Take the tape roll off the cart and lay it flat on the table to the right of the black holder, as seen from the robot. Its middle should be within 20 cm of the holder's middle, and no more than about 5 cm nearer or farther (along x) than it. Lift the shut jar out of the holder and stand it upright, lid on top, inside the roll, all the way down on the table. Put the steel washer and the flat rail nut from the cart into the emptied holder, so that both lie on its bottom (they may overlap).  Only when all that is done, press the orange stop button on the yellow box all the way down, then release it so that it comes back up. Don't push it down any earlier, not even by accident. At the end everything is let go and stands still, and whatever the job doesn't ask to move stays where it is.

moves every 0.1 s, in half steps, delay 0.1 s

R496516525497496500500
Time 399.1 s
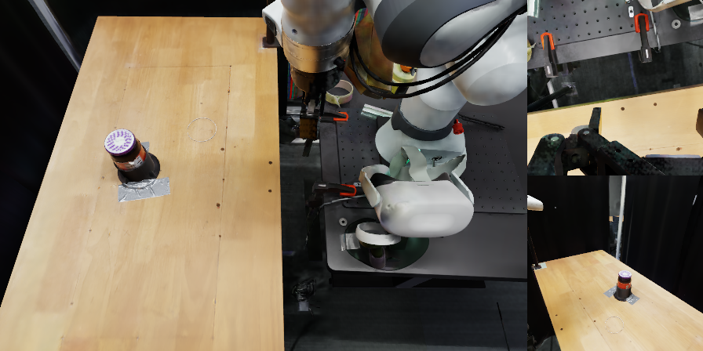C562 R525626344515598510479513403087e628528363

R495532551497492500500
R492536560497490500500
R489544575497488500490
R484548583496488501490
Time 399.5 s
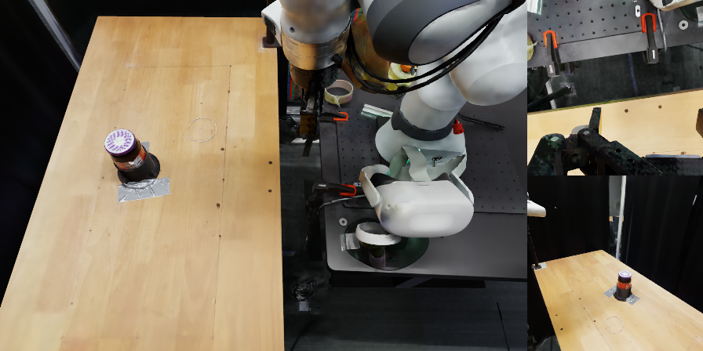C562 R525630349516598508482511402086e628528364

R482552590494486499493
R485542573496488498500
R487542574496488498495
R487544577497486500495
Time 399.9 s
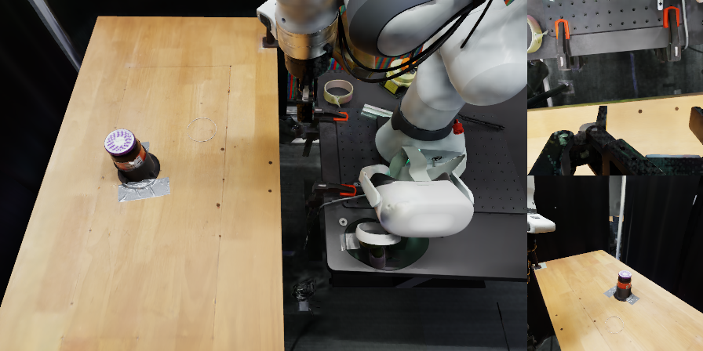C562 R524636359516599506488508401077e625527364

R487550587497486500500
R489542573497488500500
R495544574496488498494
R497546577496486498494
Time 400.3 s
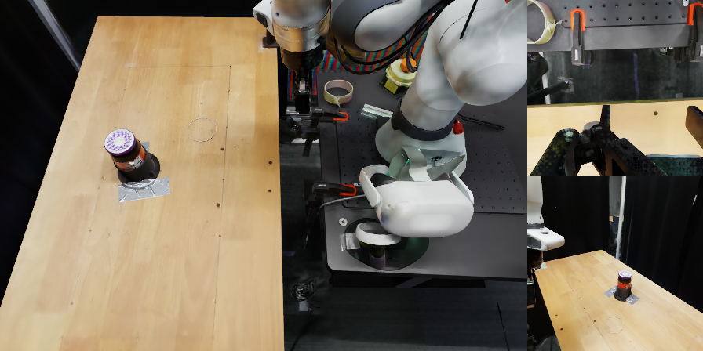C562 R523642369516599505493506400072e621525364

R500552587494484499495
R499542573497488500500
R504544576497488500495
R508546578497486500495
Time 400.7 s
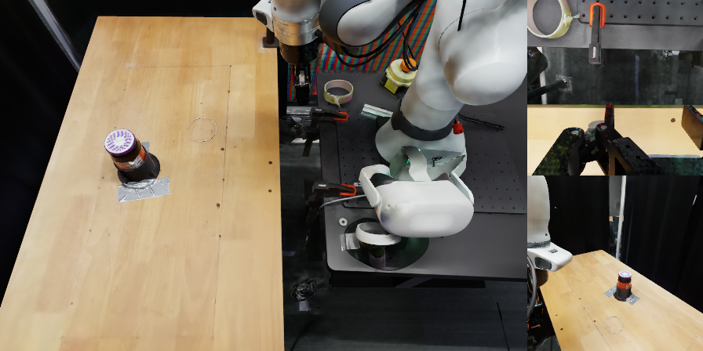C562 R524649379517599503499504400066e615523364

R512552588494484499500
R511542572497488500500
R515544574496488501494
R519546576494486502494
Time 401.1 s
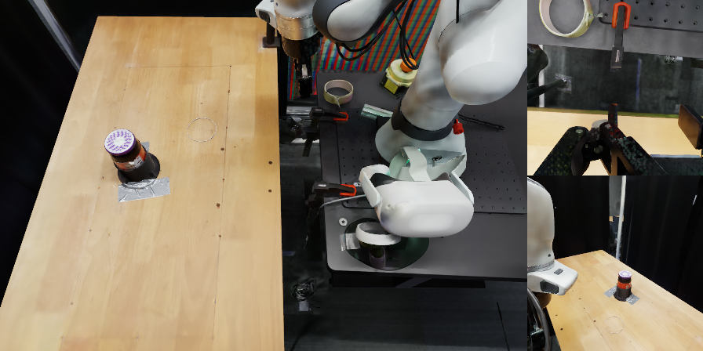C562 R526655388517599502505501400060e610521366

R524552584492486503495
R522542571494488502500
R528544571492490503494
R531546572490488507494
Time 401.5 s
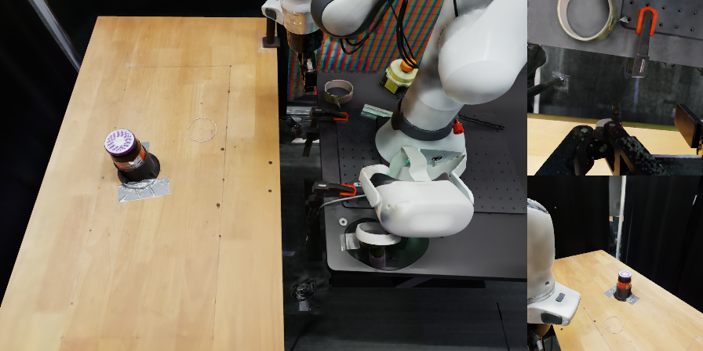C562 R529661398516599498510497401055e604520368

R539550580489488508494
R534542567490490507500
R540542568490490507494
R543542568490488507494
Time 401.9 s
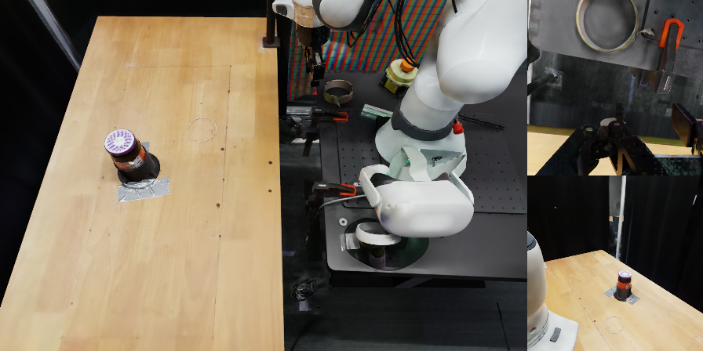C562 R534667407513599492515491402048e600520372

R550546575489488508500
R541538562492492506500
R543538562492492506495
R539536560492492506495
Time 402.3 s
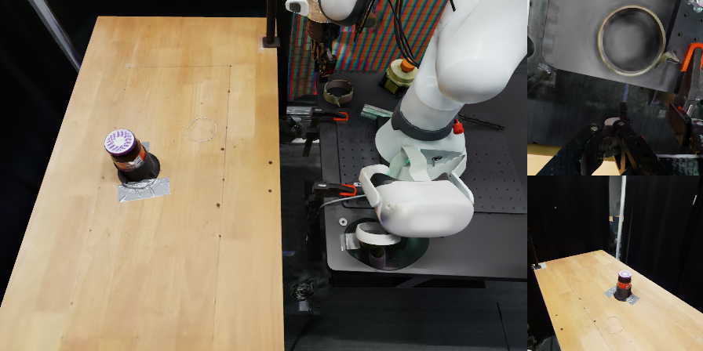C562 R541673414510599487520485403042e595519376

R539534560492492506500
R537530560492494506500
R528524551495494504500
R523520545497494502500
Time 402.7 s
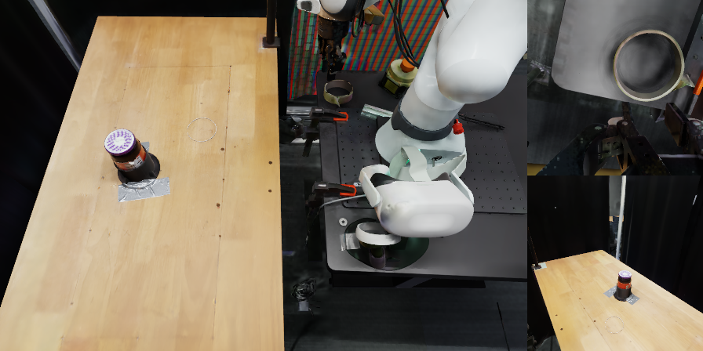C562 R547677420508598482524481405038e590520380

R517516540497494502500
R513514535
R511512532
R510512530500496503500
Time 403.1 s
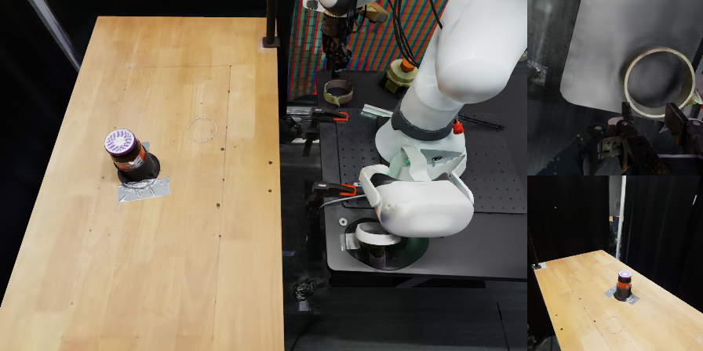C562 R550680423507598480526478406038e586520382

R509510528
R510510530
R507508527501498502500
R504506522
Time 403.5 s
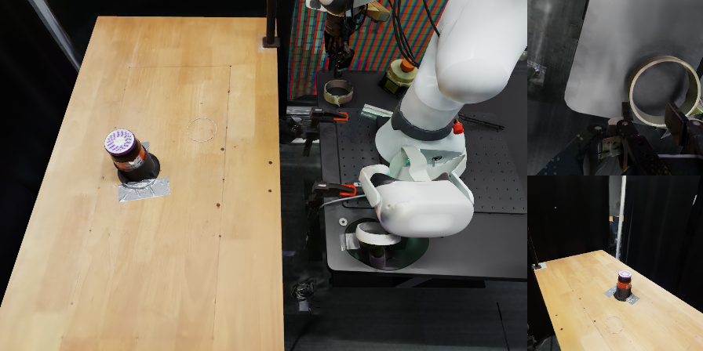C562 R552681425507597479527478406038e584521384

R500504520
R497502517
R496502518
R495500516
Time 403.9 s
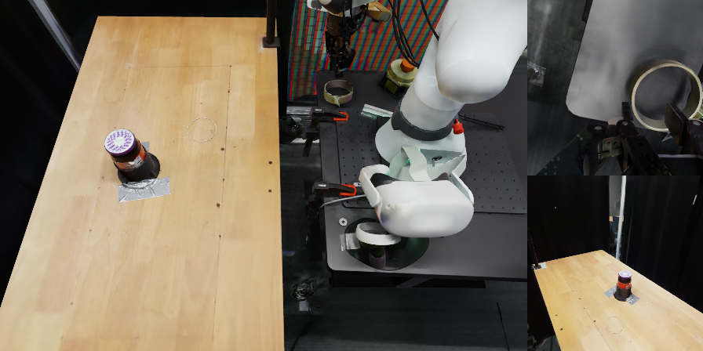C562 R553681426507597478527477406038e583521384

R496500515
R500500510
R501502504
hold
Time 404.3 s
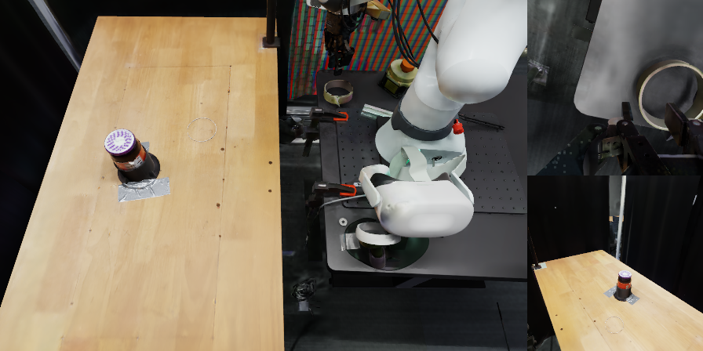C562 R553681428506598479527478406038e582521384

hold
hold
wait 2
R500516497
R501532494501500502500
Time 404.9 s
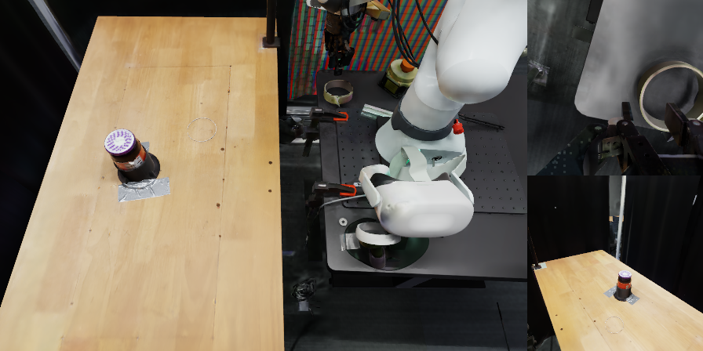C562 R553682428506598479527478406038e580521385

R504540495
R510544493502498499500
R510542493
R508536494
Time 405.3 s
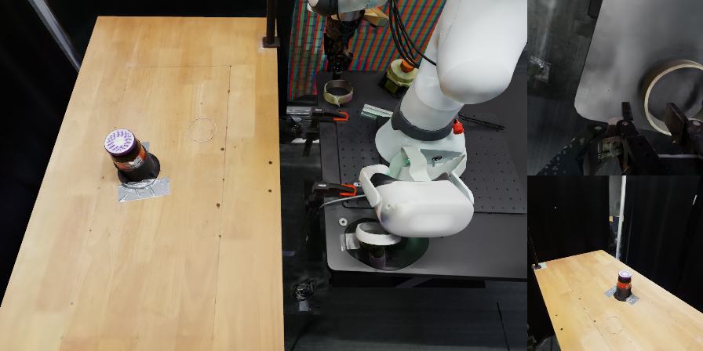C562 R552686427504598480527479406038e574523386

R505524496
R502520499
R500518500
R500516500
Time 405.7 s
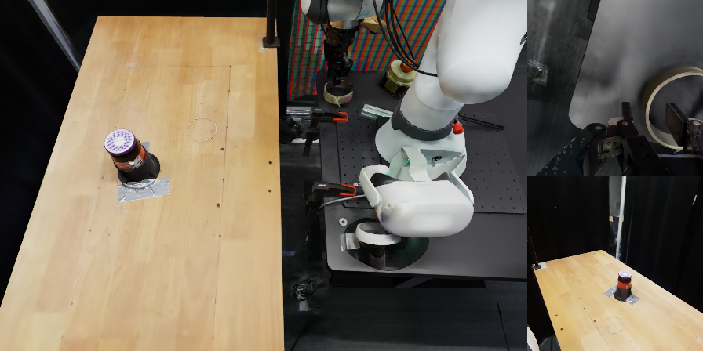C562 R553690426505598480528480406038e567525387

R503518500
R503516500
R503512500500500500462
R501508502500500500462
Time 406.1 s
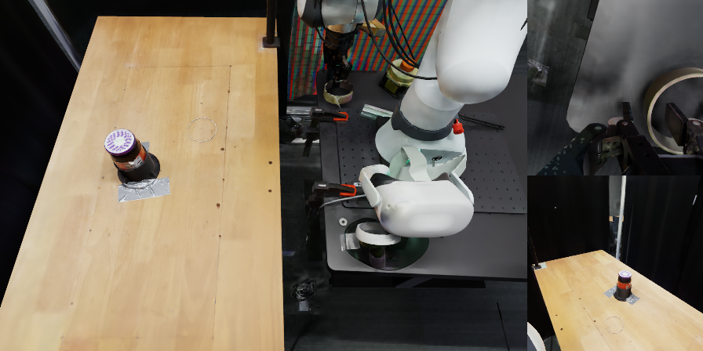C562 R553692426505598480528480406036e563526388

R500504503500500500465
R500502503498500501475
R498500501500500503485
R498500501500500503494
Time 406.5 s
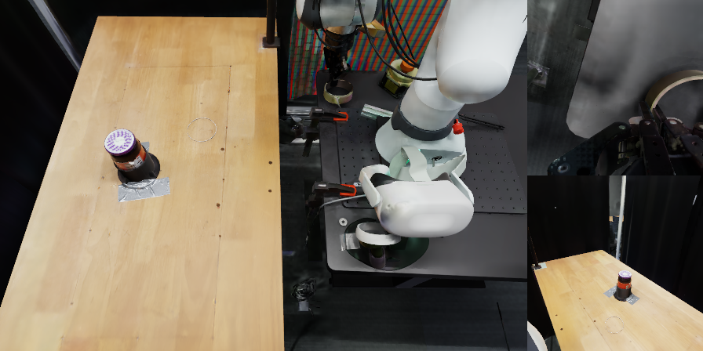C562 R553693426506598481528480406005e562527388

hold
hold
hold
hold
